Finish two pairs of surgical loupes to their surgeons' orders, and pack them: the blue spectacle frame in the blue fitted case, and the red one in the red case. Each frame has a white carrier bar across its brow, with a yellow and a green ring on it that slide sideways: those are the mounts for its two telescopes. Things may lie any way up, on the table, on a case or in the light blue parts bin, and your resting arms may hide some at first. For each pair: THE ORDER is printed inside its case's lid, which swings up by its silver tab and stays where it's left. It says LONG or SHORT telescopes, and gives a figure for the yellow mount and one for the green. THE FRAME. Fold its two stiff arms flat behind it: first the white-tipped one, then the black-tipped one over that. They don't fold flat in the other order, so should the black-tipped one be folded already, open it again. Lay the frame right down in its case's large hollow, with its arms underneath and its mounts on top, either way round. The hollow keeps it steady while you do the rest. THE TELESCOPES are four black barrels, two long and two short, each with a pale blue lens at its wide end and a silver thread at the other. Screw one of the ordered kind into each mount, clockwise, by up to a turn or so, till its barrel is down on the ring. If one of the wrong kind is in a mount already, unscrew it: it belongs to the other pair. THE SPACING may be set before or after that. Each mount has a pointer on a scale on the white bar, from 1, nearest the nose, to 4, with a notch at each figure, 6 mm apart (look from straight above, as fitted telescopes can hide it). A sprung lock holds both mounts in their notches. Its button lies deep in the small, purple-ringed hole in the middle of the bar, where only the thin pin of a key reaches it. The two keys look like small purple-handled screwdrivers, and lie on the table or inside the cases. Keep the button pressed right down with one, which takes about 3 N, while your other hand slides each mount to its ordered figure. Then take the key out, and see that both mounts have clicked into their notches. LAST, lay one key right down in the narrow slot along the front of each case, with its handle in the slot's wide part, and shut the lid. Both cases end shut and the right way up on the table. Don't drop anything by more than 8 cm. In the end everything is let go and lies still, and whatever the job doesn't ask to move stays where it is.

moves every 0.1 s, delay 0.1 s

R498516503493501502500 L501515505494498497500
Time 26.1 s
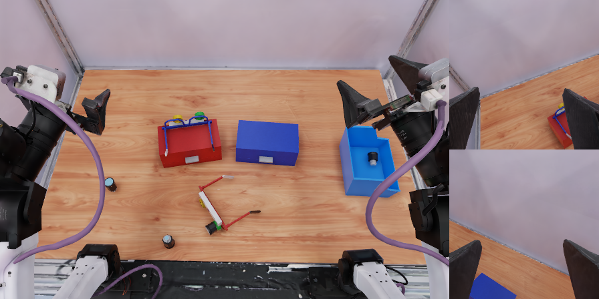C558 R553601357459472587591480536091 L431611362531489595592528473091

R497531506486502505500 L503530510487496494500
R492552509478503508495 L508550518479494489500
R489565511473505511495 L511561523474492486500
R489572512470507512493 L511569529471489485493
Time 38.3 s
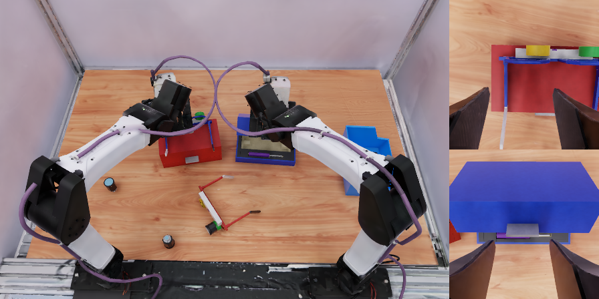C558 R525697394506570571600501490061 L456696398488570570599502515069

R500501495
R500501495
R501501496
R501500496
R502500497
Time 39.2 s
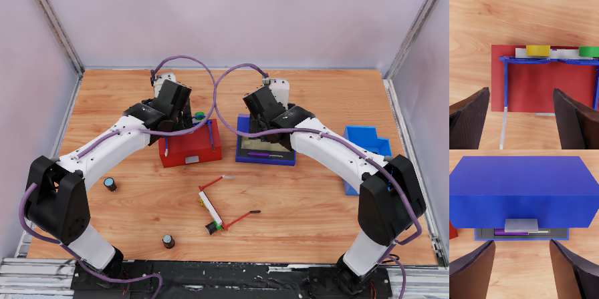C558 R525697392508571570599499489061 L456696398488570570599502515069

R499498501
R499498502
R499498502
R498498502
R498498501
R499498501
R499498502
R499498501
R499498501
R499498501
R499499501
R499498501
R499499501
R499499501
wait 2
R496504508501498503500
R494508513502498504500
R492510516503497505500
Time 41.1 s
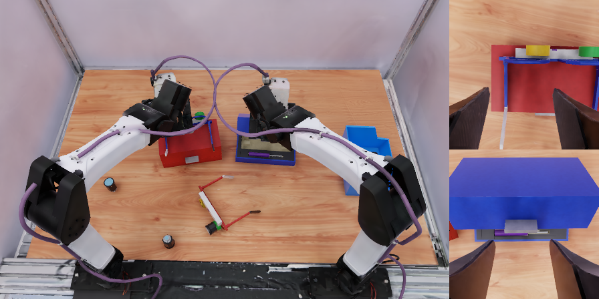C558 R524696394506569572599502490061 L456696398488570570599502515069

R495515515501497503495
R500518513500498502495
R504520510498499500495
R505520508
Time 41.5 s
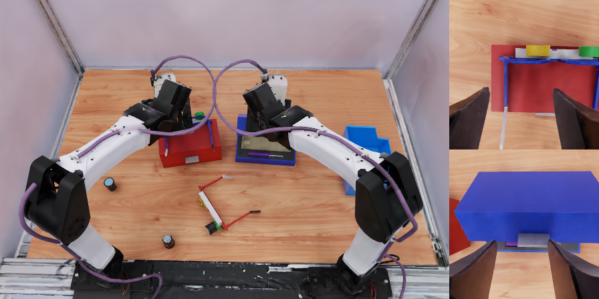C558 R522697399503567574599505491056 L456696398488570570599502515069

R507521502496499497500
R509520498495499496500
R512518495495500495500
R512517495495500496500
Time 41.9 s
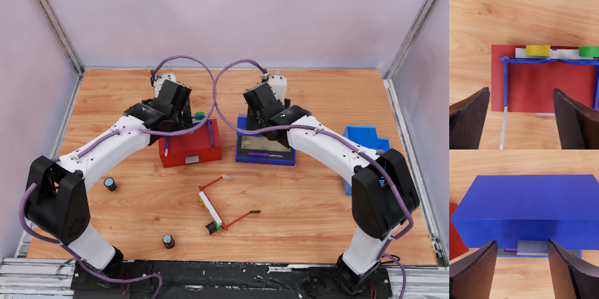C558 R522698399504568573599505491056 L456696398488570570599502515069

R511517495495500496500
R511517495495500496500
R511517495495500496500
R511517495495500496500
R511517495495500496500
R509515495496500496500
R506512495496500497500
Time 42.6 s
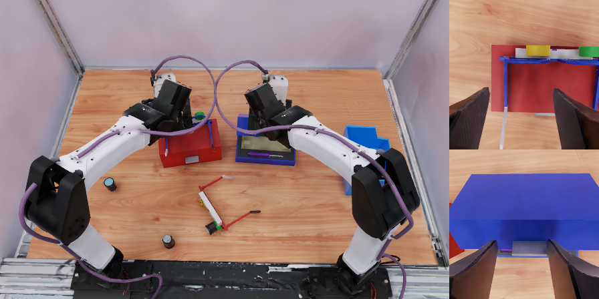C558 R525701399506569572599502490056 L456696398488570570599502515069

R502507496
R500502498
hold
hold
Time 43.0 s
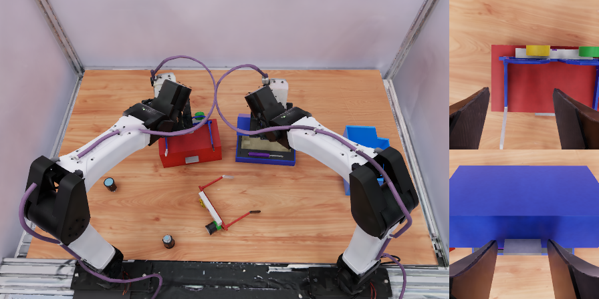C558 R525703398507571570600500490056 L456696398488570570599502515069

hold
R498499500501499501495
R498499500501499501495
R498499500501499500495
R498498500
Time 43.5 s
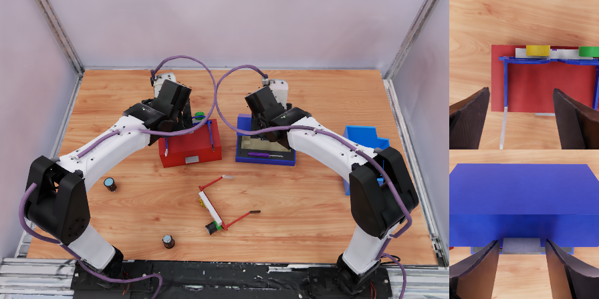C558 R526703397507571570600500490051 L456696398488570570599502515069

R498497501501499501495
R499497502501500501494
R499497502501500501494
R498497501502500501494
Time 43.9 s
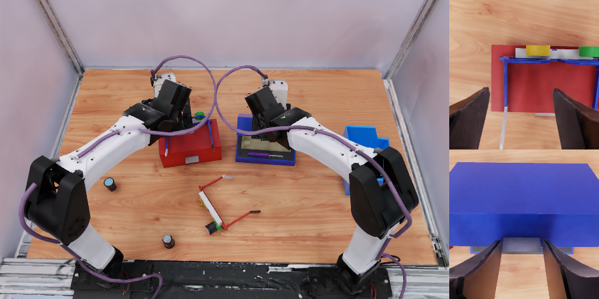C558 R526703397507571570600500491045 L456696398488570570599502515069

R498497501501500501494
R499497501501500501494
R500497501501500500494
R500497500501500500495
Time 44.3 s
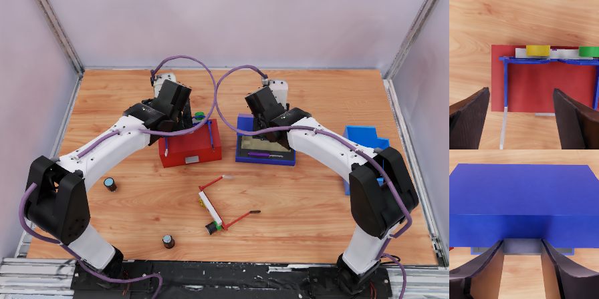C558 R525703398507571570600500491040 L456696398488570570599502515069

R500497500501500500495
R500497501501500500507
R500498501
R501496500498500500500
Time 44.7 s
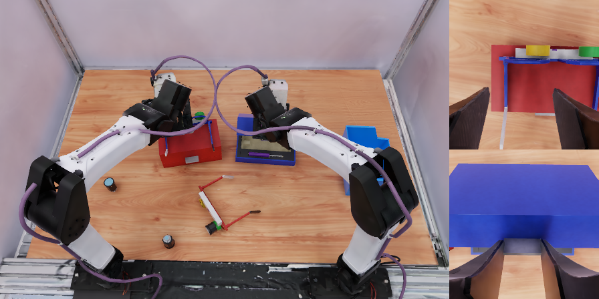C558 R525703398507571570600500491040 L456696398488570570599502515069

R503494500495499500500
R503490506495499500500
R501486511494499500500
R501485521496500500500
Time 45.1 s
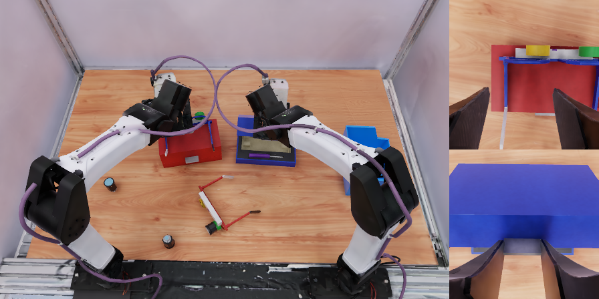C558 R526702398506574566600500492040 L456696398488570570599502515069

R501484528497500500500
R501485532
R501488533498500500500
R501493533
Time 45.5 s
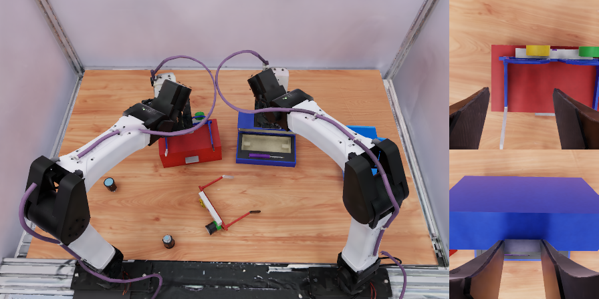C558 R526699406506576564600500492040 L456696398488570570599502515069

R501497534498500501500
R501501533
R501505533497500501500
R501508529497500500500
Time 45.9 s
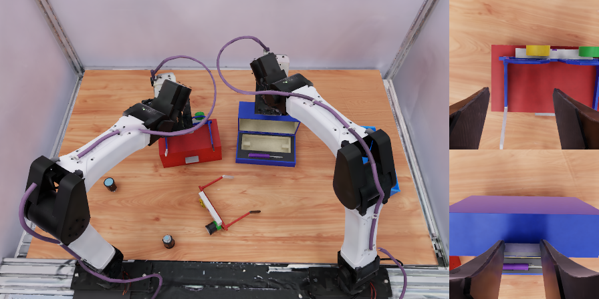C558 R527697416505577564600500491040 L456696398488570570599502515069

R500510526496499500500
R500512521496499500500
R500513518496499500500
R500512513496499500500
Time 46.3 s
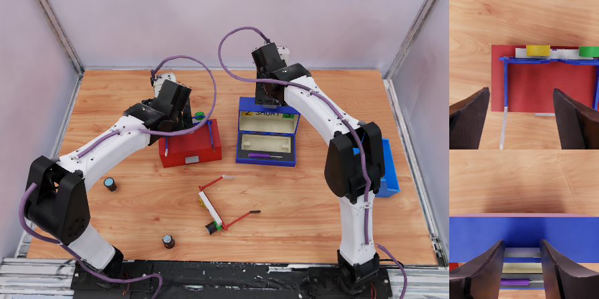C558 R528698422506577563600500491040 L456696398488570570599502515069

R500513511496499500500
R500513510496499500500
R500514511496499500500
R500513509496499500500
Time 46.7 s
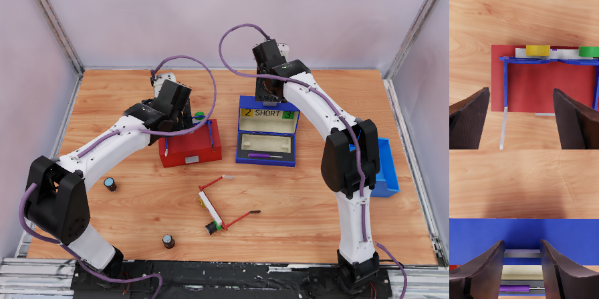C558 R528699425505578563600501491040 L456696398488570570599502515069

R499510510498500500500
R499506511501500500500
R499506509
R499506508
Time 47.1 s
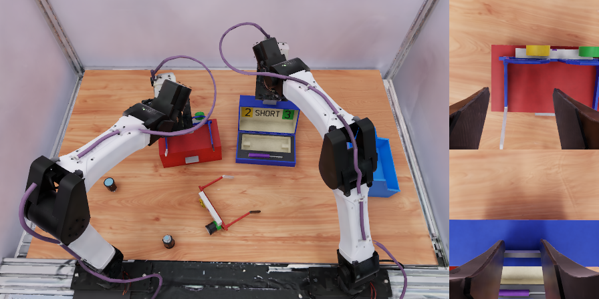C558 R528700426505578563600501491040 L456696398488570570599502515069

R499506508
R499506508
R499506508
R499506508
R498506508
R498505506
R498503503
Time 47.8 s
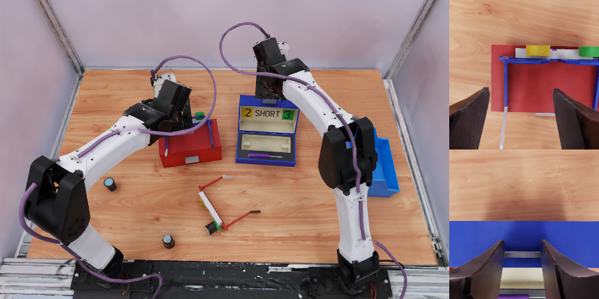C558 R528701428506577564600501491040 L456696398488570570599502515069

R498501499
R499501498
R499501498
R499501498
